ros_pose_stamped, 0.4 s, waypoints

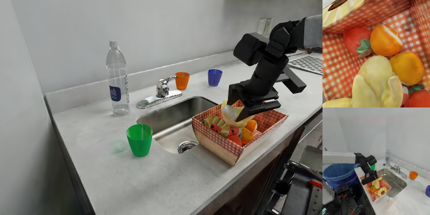R 349 -3 118, 28 -22 -93, -87 35 -34, 57. Camera 87 469 418, 69 -51 -50, -59 -81 1
pose: {position: {x: 0.3493, y: -0.0025, z: 0.1182}, orientation: {x: -0.545, y: 0.819, z: -0.173, w: 0.056}}
gripper: {position: 0.0573}

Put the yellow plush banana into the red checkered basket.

pose: {position: {x: 0.3332, y: 0.0221, z: 0.1766}, orientation: {x: -0.531, y: 0.794, z: -0.236, w: 0.179}}
gripper: {position: 0.0740}
